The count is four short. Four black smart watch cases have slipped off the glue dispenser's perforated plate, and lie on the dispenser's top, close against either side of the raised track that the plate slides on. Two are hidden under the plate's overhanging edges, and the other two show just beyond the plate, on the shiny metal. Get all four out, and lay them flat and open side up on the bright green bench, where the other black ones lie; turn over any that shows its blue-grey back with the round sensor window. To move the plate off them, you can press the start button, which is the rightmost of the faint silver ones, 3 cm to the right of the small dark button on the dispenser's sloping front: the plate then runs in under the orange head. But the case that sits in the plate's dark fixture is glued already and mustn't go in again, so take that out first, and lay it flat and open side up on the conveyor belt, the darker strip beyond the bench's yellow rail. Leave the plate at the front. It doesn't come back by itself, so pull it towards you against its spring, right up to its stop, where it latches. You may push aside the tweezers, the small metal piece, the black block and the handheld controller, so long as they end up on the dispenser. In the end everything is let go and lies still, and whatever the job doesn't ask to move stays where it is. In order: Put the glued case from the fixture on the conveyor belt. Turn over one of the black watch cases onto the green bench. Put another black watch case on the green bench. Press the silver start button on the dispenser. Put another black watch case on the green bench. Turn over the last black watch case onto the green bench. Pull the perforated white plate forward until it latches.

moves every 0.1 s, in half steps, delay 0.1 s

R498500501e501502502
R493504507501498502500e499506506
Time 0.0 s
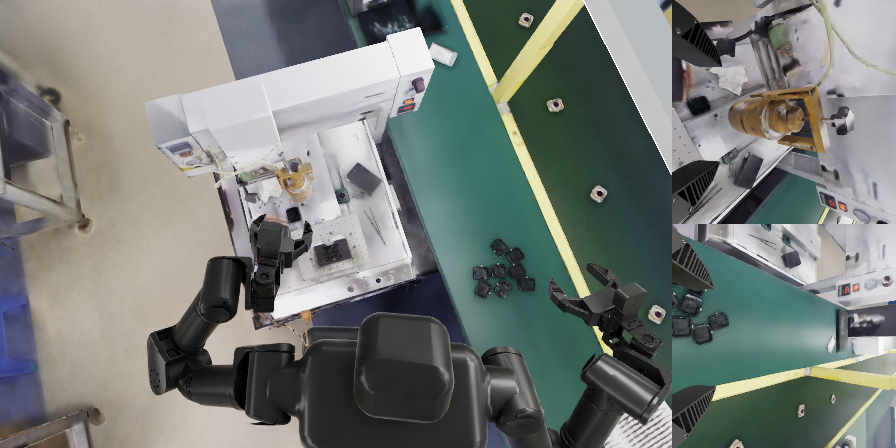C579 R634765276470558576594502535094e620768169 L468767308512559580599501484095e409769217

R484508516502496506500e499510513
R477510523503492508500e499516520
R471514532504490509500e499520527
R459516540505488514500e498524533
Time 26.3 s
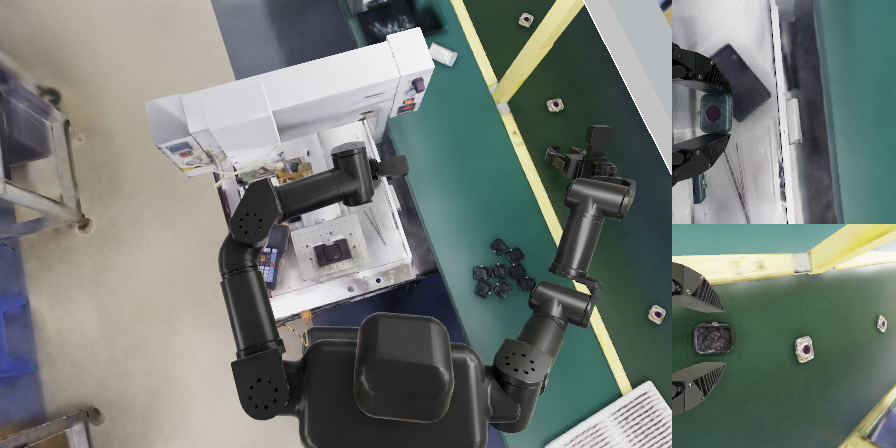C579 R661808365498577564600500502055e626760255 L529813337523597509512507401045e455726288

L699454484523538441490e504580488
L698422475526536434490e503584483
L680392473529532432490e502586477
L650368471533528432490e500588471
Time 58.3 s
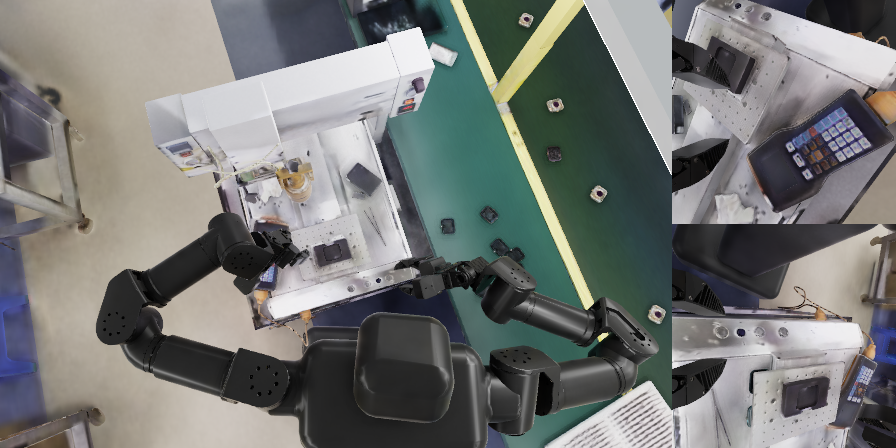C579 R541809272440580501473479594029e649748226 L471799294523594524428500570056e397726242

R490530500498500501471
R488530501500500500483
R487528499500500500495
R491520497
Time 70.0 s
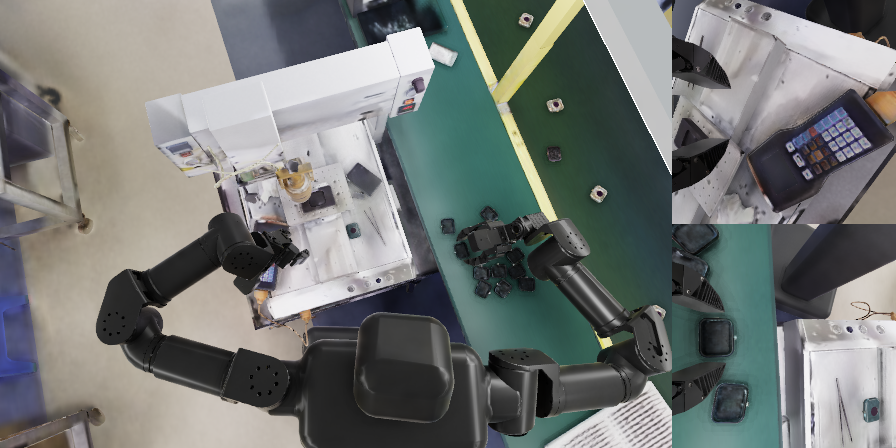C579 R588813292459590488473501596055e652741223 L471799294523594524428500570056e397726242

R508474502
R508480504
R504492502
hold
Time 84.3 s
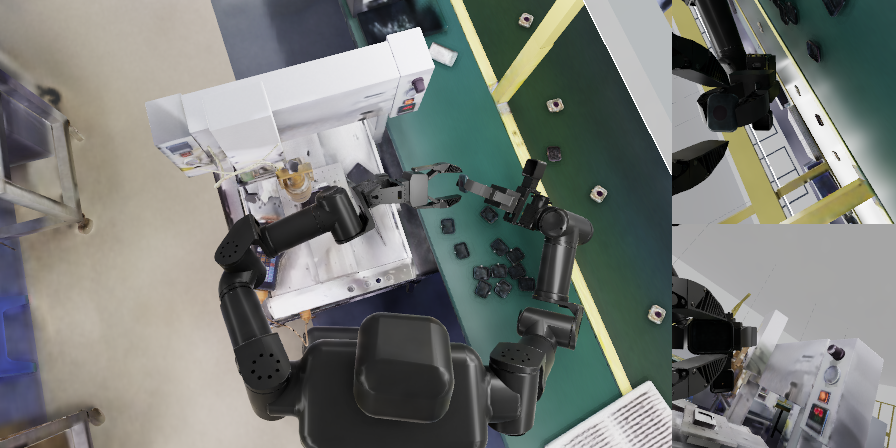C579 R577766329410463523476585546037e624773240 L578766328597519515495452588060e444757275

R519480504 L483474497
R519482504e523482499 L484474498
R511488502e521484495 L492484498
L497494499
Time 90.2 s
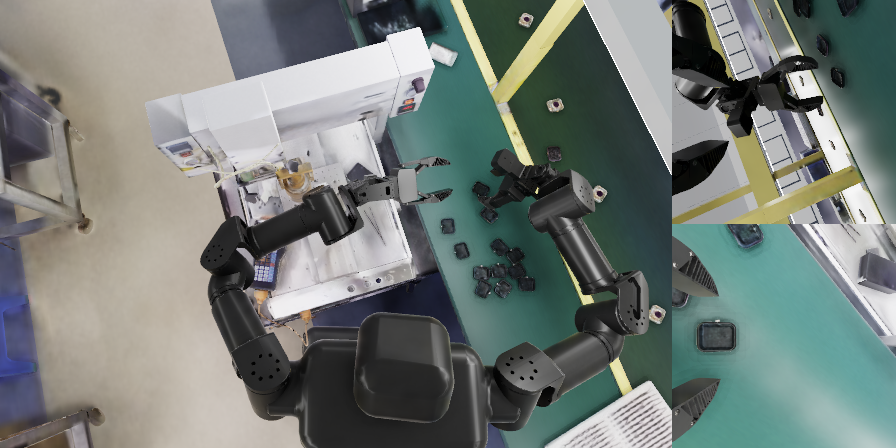C579 R604809338462591520548501588084e643744244 L568761332595517525483463591060e435755272

L432516531473472496500e458496478
L424522527469468497500e453494474
L414534519467466501500e448492470
L408544507466468504500e448488465
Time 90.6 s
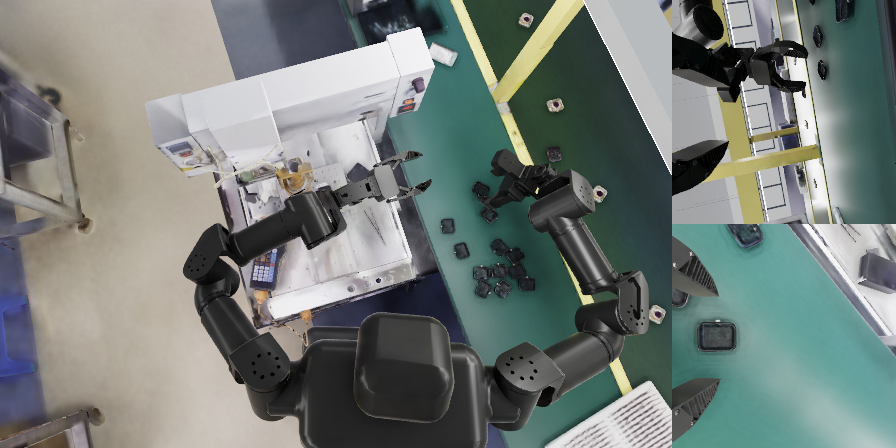C579 R604809338462591520548501588084e643744244 L552766338588523542461485591060e426754267

L402554494464468507500e447486464
L401560478463470513500e447484461
L398562460465472516500e448480458
L397564444466474521500e448476455
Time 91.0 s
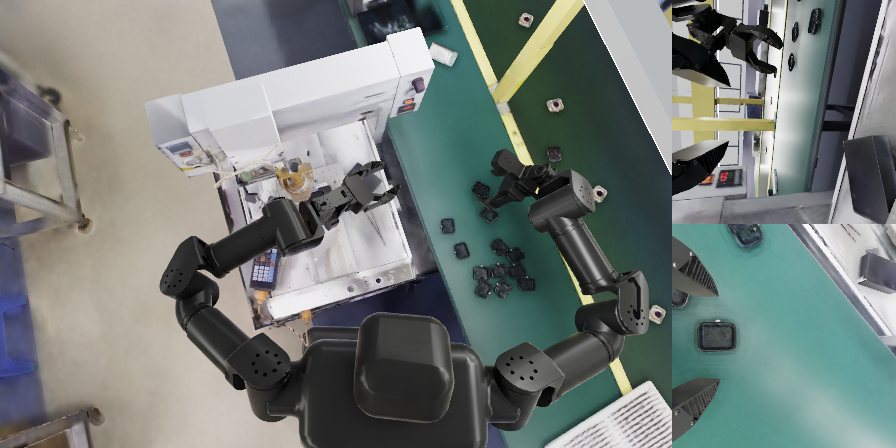C579 R604809338462591520548501588084e643744244 L530779334574543552441505580060e415750259

L396564425466478525500e451474456
L399558411470484527500e454472454
L402552402471488529500e457470454
L404546394472492531500e460468455
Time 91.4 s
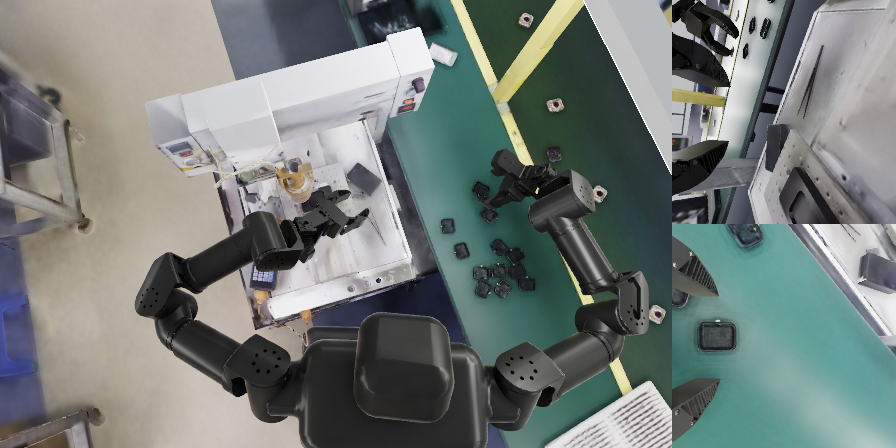C579 R604809338462591520548501588084e643744244 L509792316555569547429510569060e405744250

L408534393477496530500e465466456
L414526394479498529500e469466458
L422520398480500528500e474468462
L429512406484504526500e479470466
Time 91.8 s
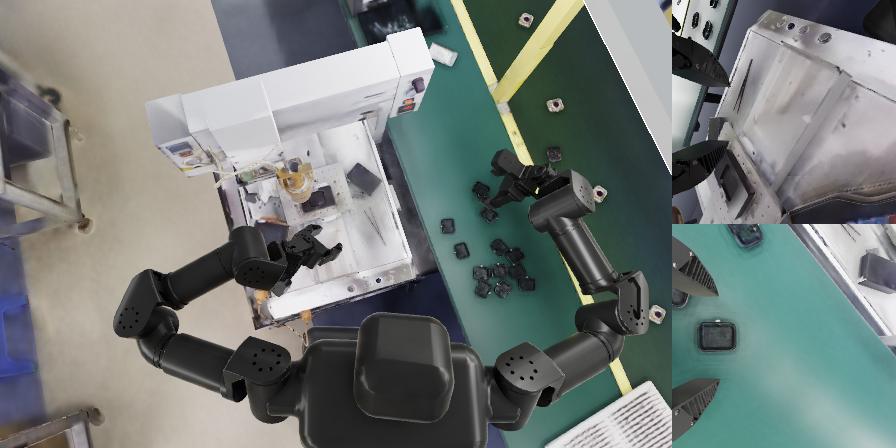C579 R604809338462591520548501588084e643744244 L490798294538586535425506566060e399738241

L438506416487506523500e482472469
L447502429489504519500e485476474
L458498444491504516500e490482478
L469498461495504511500e492486484
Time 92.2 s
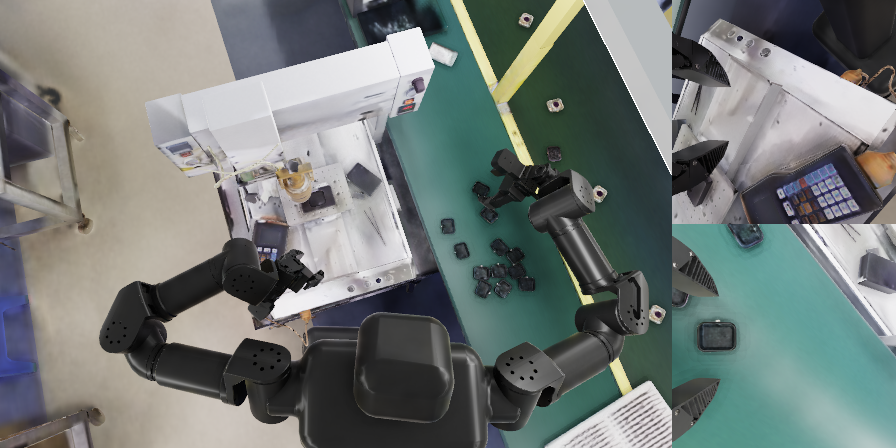C579 R604809338462591520548501588084e643744244 L479799278525593525427501569060e396733236

L483500478497502507500e496492491
L493500490e499498498
hold
hold
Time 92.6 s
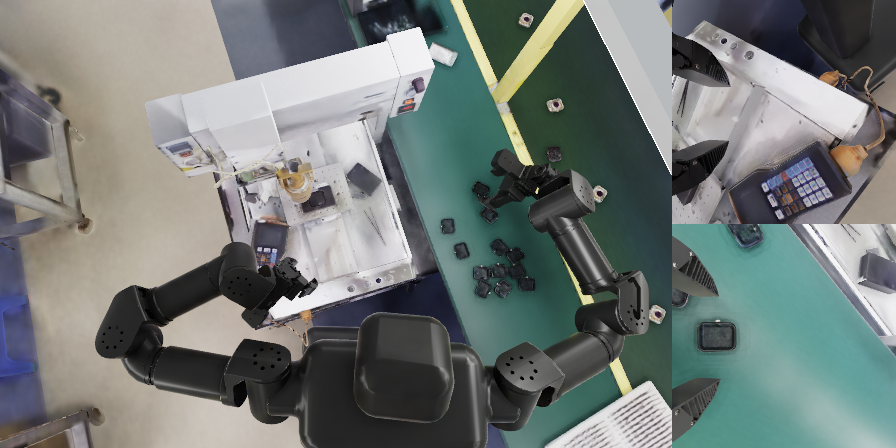C579 R604809338462591520548501588084e643744245 L477799275523594524428500569060e395732235

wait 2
R482504502499498503500e496504505
R437512511500490510500e481512522
R374520520499478520500e459524547
R318524524500468524500e438528569
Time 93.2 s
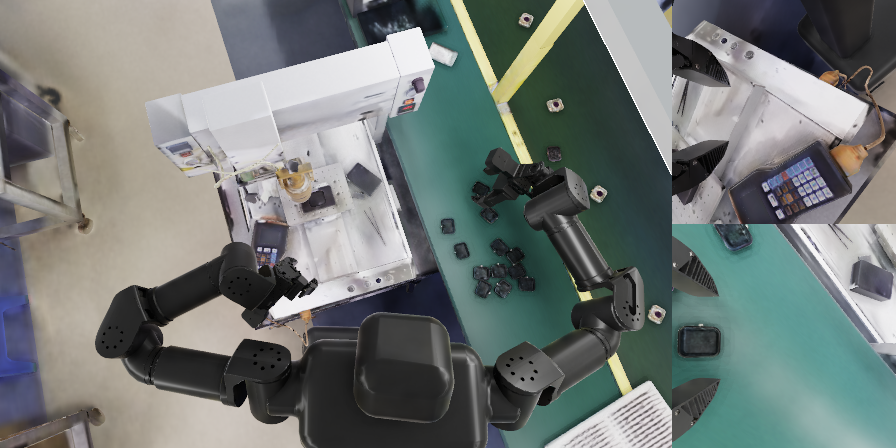C579 R592811340455588516541504591084e638746250 L477799275523594524428500569060e395732235

R279518519499462527500e419524584
R255506509501456526500e400516592
R250492498502452525500e387504591
R257480483505452521500e378492584
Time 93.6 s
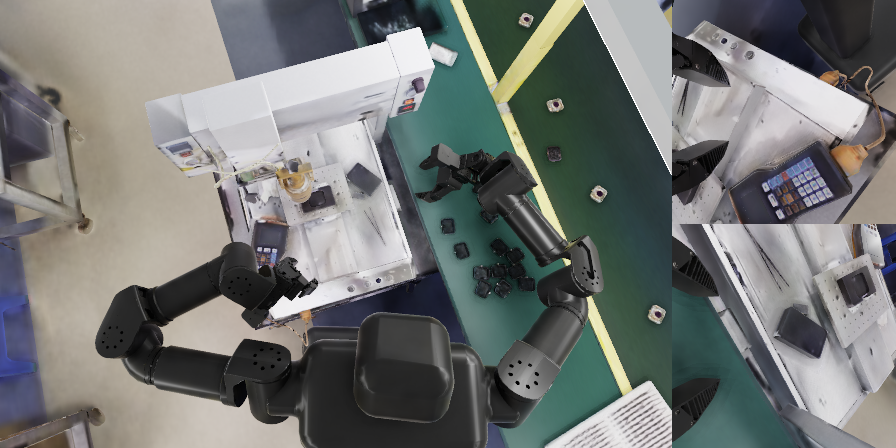C579 R542812341435576499509509599084e620749266 L477799275523594524428500569060e395732235

R279474473507456514500e379482572
R307472468509460510500e387474557
R345474467510466508500e400472541
R390480473508474504500e424476527
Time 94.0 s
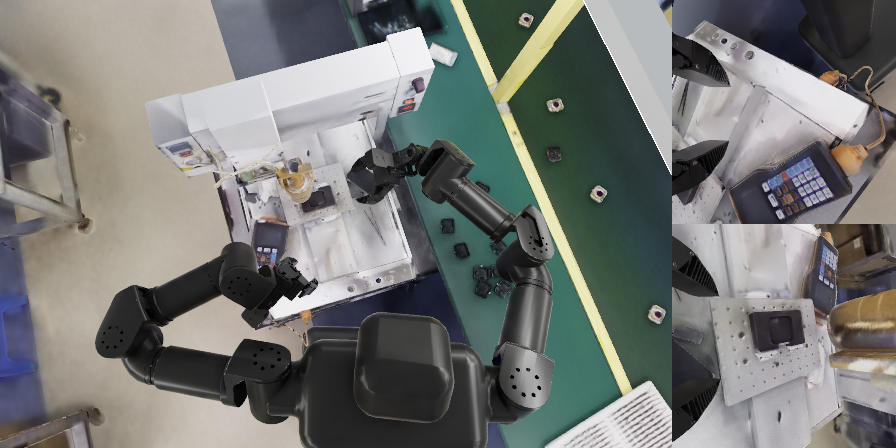C579 R501806335431570483479503598084e599746278 L477799275523594524428500569060e395732235

R438490484506486501500e454484514
R478498496e483494504
R496500501
hold
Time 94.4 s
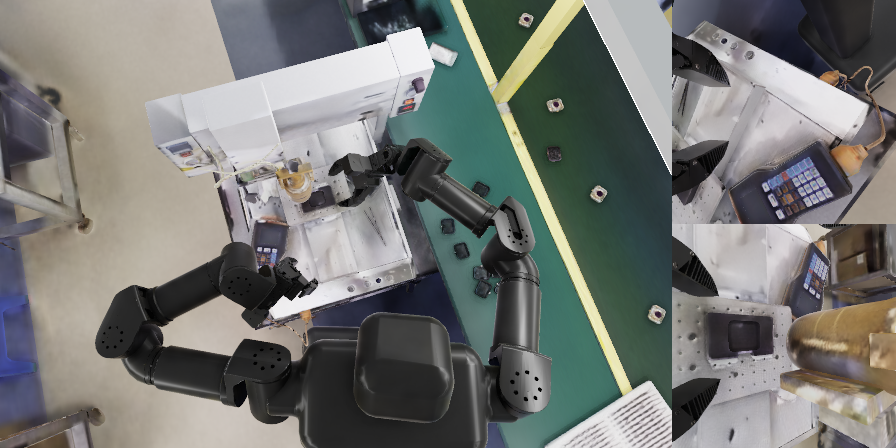C579 R494805333432571480473500596084e591743281 L477799275523594524428500569060e395732235

R496498498
R496498498
R496498498
R496500498
R496500498
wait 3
R493510497
R488520496
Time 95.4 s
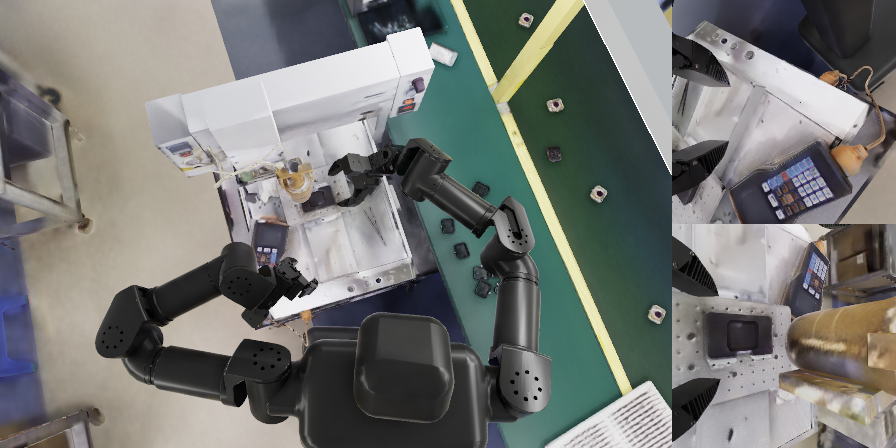C579 R493806333432570480473500596084e590744281 L477799275523594524428500569060e395732235

R487526495
R493522497
R493522497
R492526498
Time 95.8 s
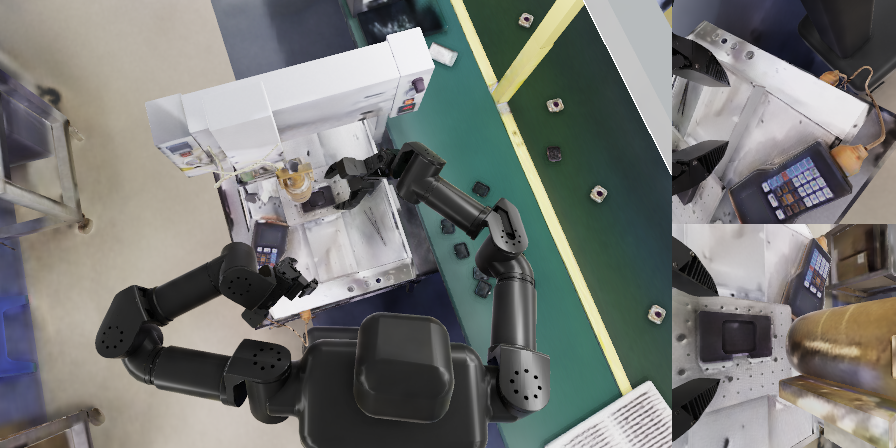C579 R491810332432570480473500596084e588746280 L477799275523594524428500569060e395732235

R493524497
R500514500500500500460
R501504502500500500460
R501502502500500500460
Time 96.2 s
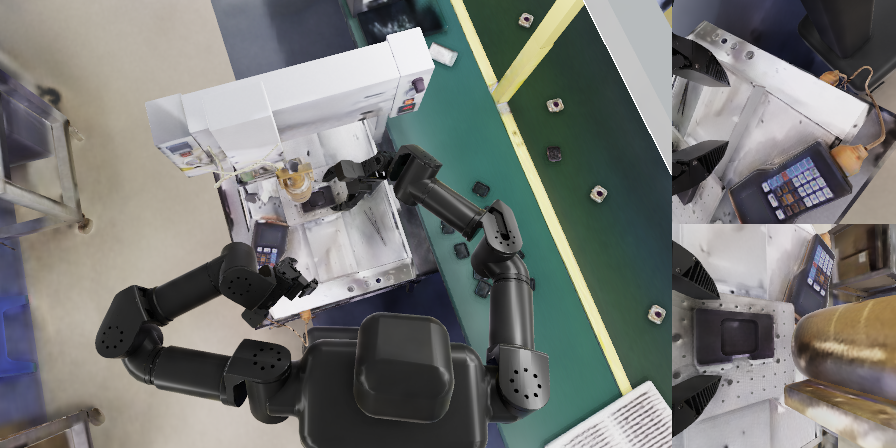C579 R490813331432570480473501596061e586747280 L477799275523594524428500569060e395732235

R501502502500500500460
R501502502500500500460
R501502502500500500460
R505502489
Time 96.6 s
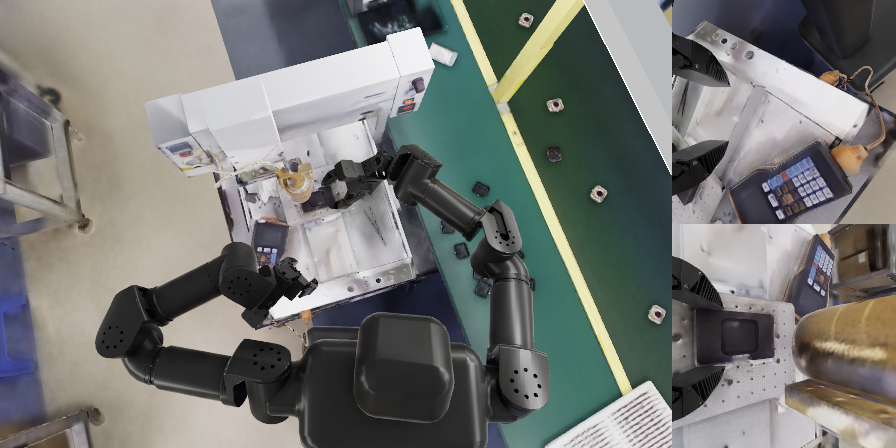C579 R490813331431570480472501596062e587747280 L477799275523594524428500569060e395732235

R507502478
R509500467
R511500466
R511500466
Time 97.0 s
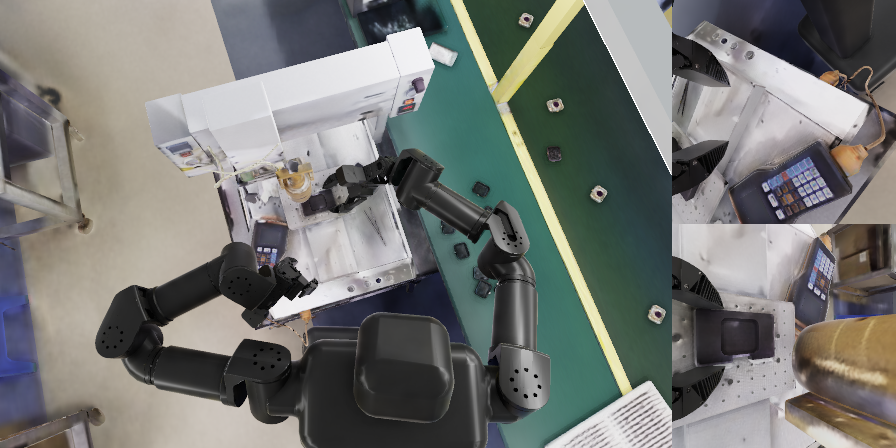C579 R491813327431570481473500596062e592747279 L477799275523594524428500569060e395732235

R511500466
R509500467
R509500467
R511500466
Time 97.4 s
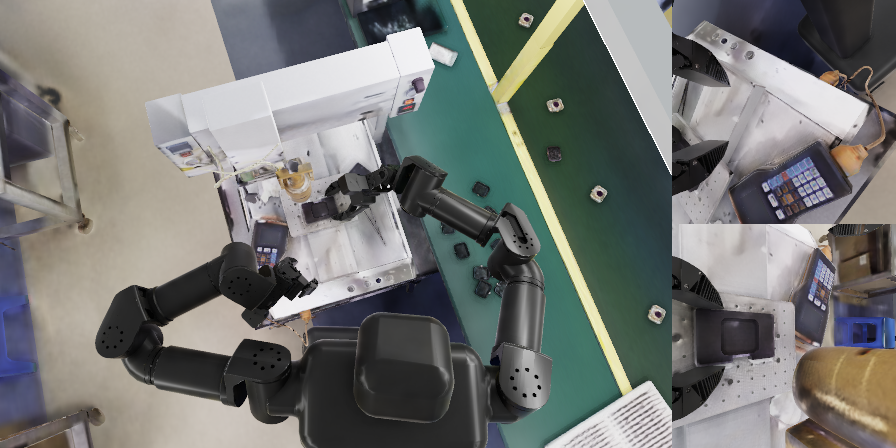C579 R493813322431570481473500596062e597748278 L477799275523594524428500569060e395732235

R510500464
R510500464
R510500464
R510500464
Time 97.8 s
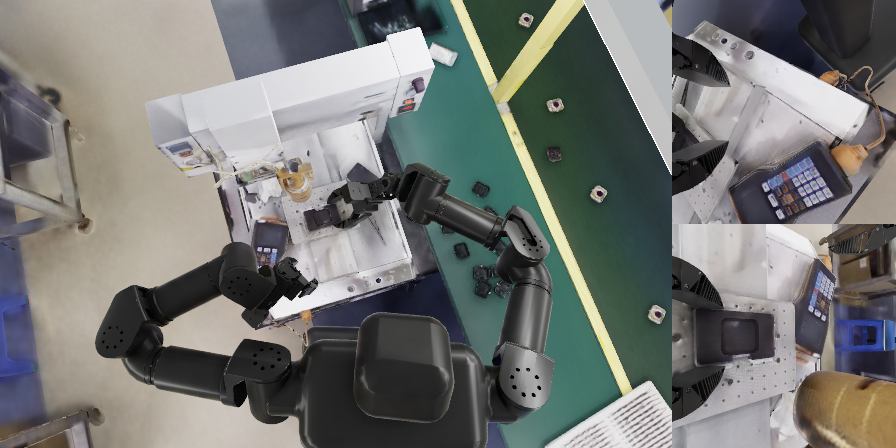C579 R494813316431570481473500596062e602748276 L477799275523594524428500569060e395732235

R509500467
R511500466
R510500464
R510500464
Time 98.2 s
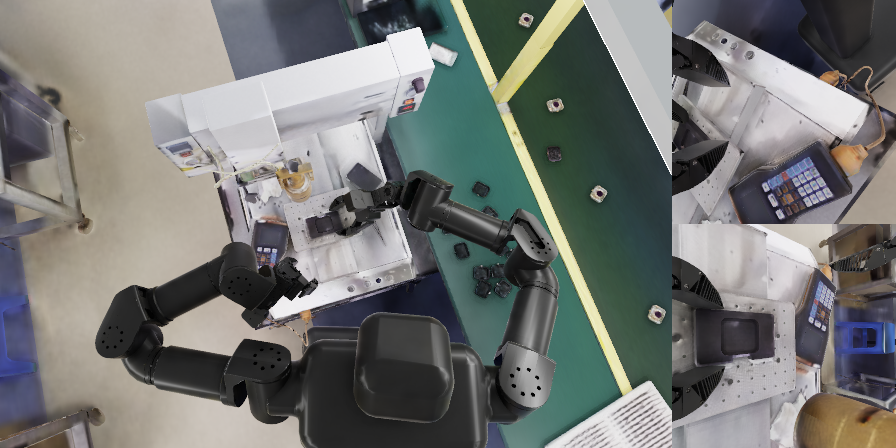C579 R496813311431570481473499596062e607748275 L477799275523594524428500569060e395732235

R511500463
R510500462
R510500462
R508500466
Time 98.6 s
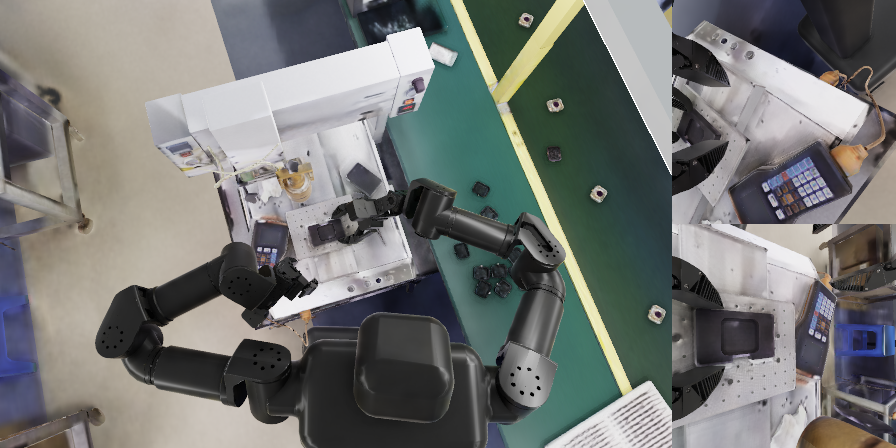C579 R498813305431570481473499596062e610748273 L477799275523594524428500569060e395732235

R508500466
R510500464
R510500462
R510500462
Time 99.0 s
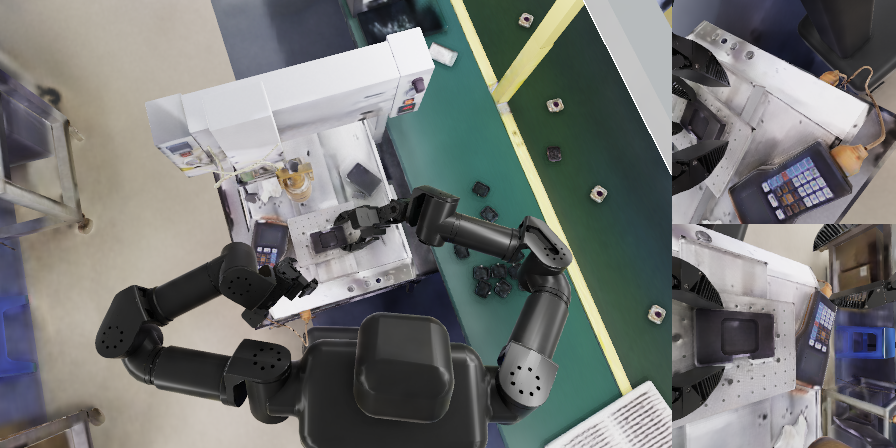C579 R499813300431570482473499596062e614748271 L477799275523594524428500569060e395732235

R510500462
R510500462
R509500463
R509500470
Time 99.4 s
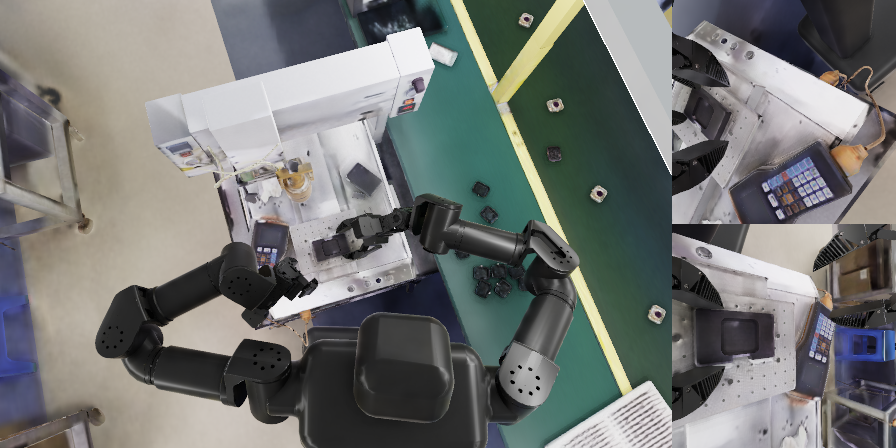C579 R501813294431570482473499596062e617748269 L477799275523594524428500569060e395732235

R505500475
R504500481
R503500483
R503500486
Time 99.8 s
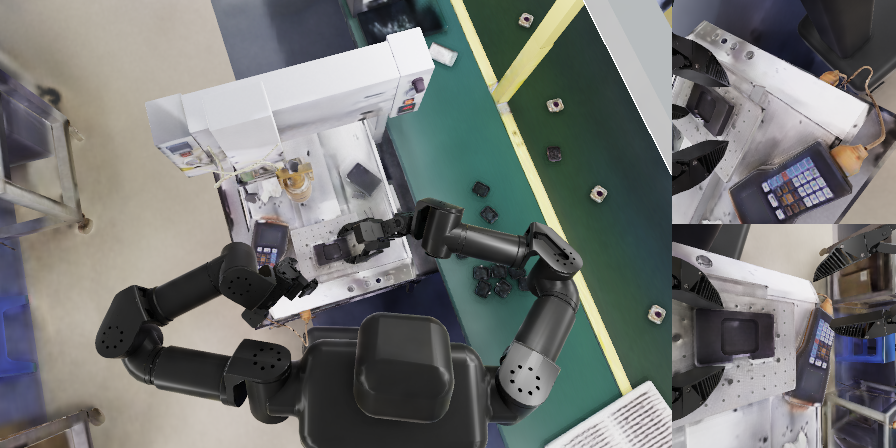C579 R501813292431570482473499596062e618748269 L477799275523594524428500569060e395732235

R503500486
R503500483
R503500483
R503500486
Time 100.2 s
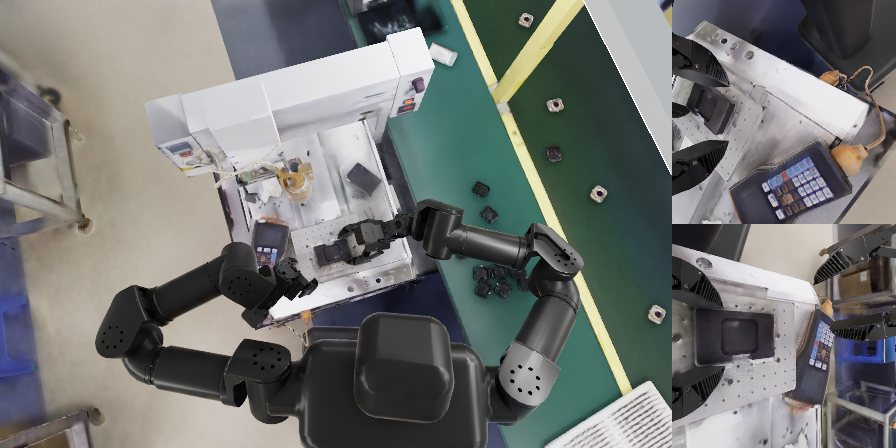C579 R502813291431570482473499596062e619748268 L477799275523594524428500569060e395732235

R503500486
R503500486
R503500486
R502500492497498499525
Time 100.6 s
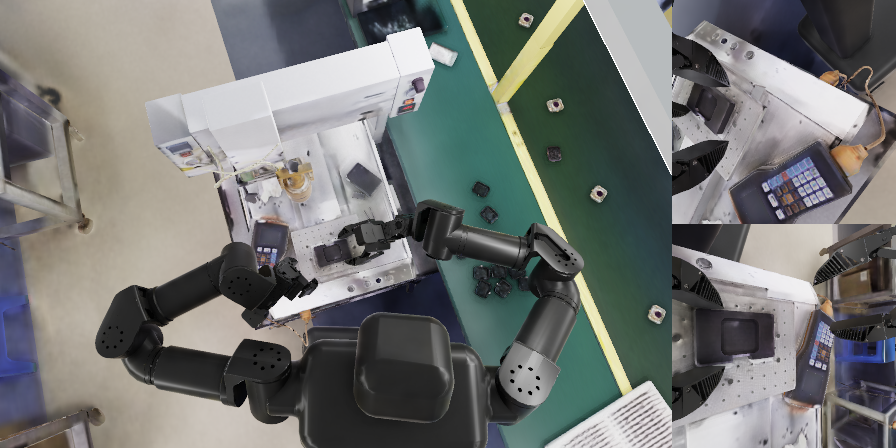C579 R502813291431570482474499596062e619748268 L477799275523594524428500569060e395732235

R499500498497498499525
R504490499497498499522
R508480504500498500511
R513472505
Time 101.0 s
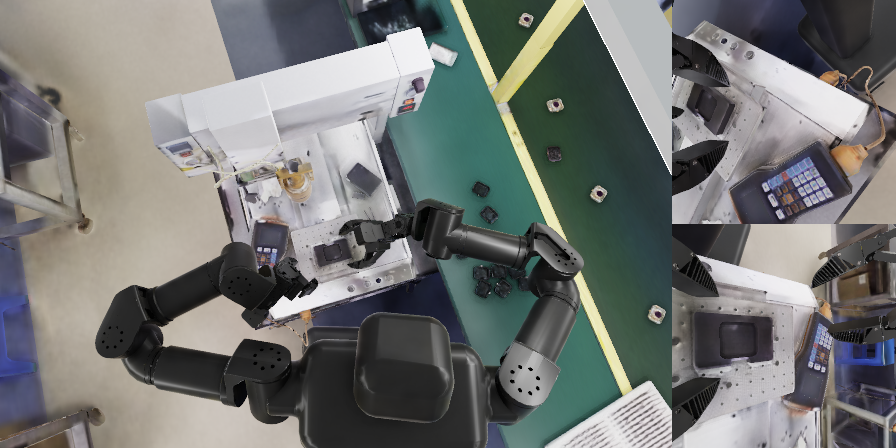C579 R502811291432570480472500596085e619747269 L477799275523594524428500569060e395732235

R513472505
R513472505
R512474504
R509484503
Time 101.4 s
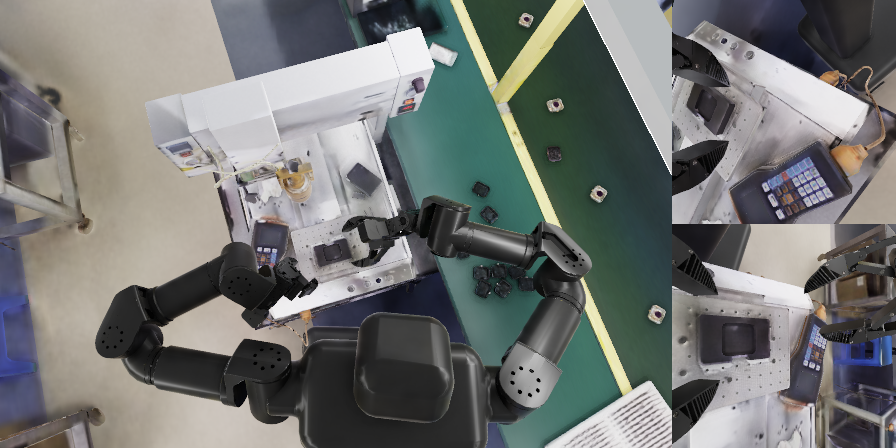C579 R504805292432570480472500596086e621745268 L477799275523594524428500569060e395732235

R504494502
hold
hold
R526456502e524476493
R569380495e564434474
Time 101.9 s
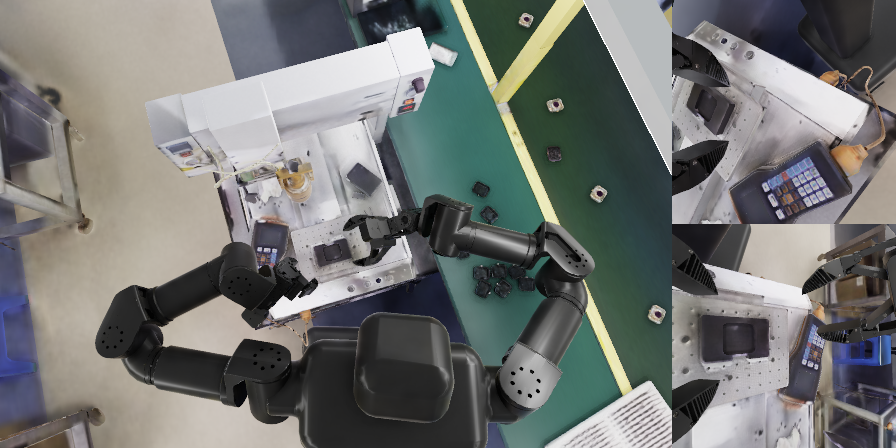C579 R506802291432570479472502596086e624742267 L477799275523594524428500569060e395732235

R577360492e571426466
R537422494e539460479
R508482494
hold
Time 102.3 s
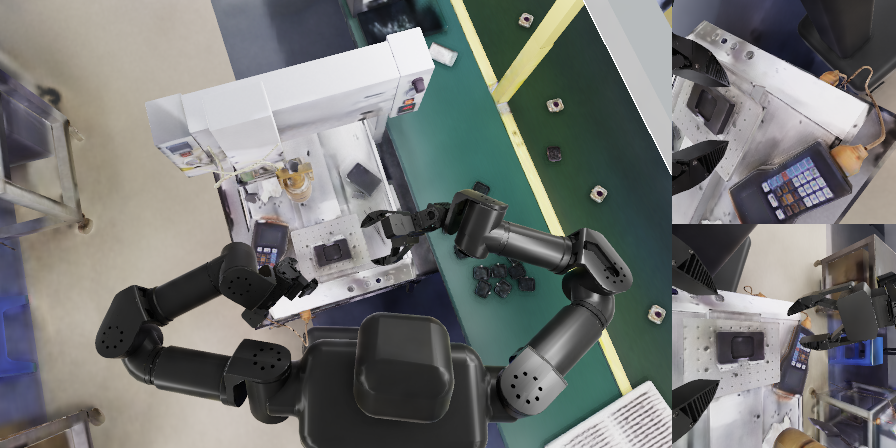C579 R516785290432570480472500596086e632733264 L477799275523594524428500569060e395732235

hold
hold
hold
hold
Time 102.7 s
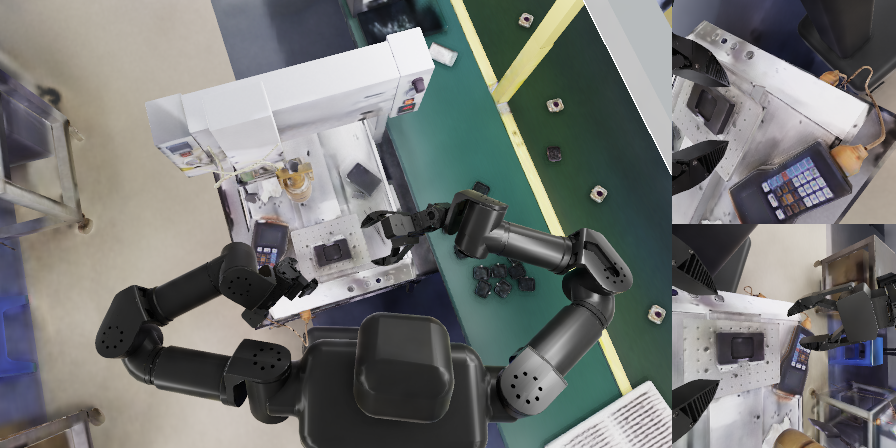C579 R516785290432570480472500596086e632733264 L477799275523594524428500569060e395732235

hold
hold
hold
hold
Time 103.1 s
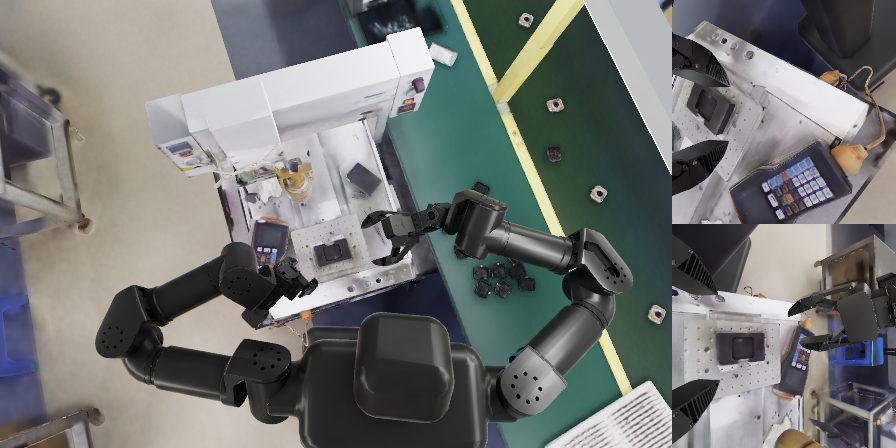C579 R516785290432570480472500596086e632733264 L477799275523594524428500569060e395732235

hold
hold
hold
hold
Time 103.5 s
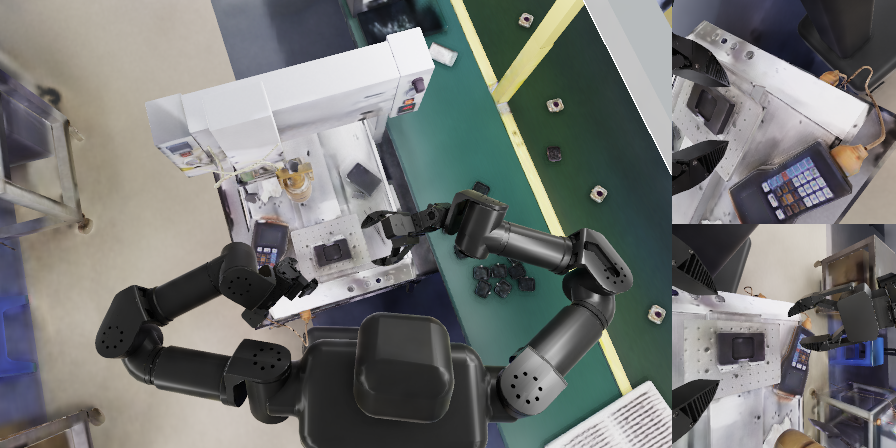C579 R516785290432570480472500596086e632733263 L477799275523594524428500569060e395732235

done
